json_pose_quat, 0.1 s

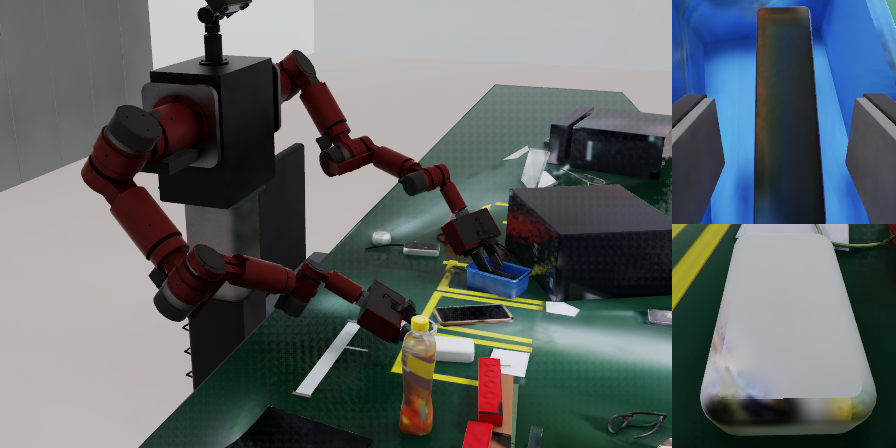R 592 -221 45, 85 16 -50, 19 -98 0, 78. L 671 182 56, 59 -30 -75, -45 -89 0, 45. Camera 943 -1741 866, -32 88 -34, 94 34 0
{"right": {"position": [0.592, -0.221, 0.045], "rotation": [0.047, -0.862, -0.083, -0.498], "gripper": 0.078}, "left": {"position": [0.671, 0.182, 0.056], "rotation": [0.081, 0.911, -0.217, 0.343], "gripper": 0.045}}

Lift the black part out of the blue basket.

{"right": {"position": [0.574, -0.225, 0.067], "rotation": [0.048, -0.862, -0.082, -0.498]}, "left": {"position": [0.674, 0.180, 0.044], "rotation": [0.081, 0.911, -0.217, 0.341], "gripper": 0.046}}
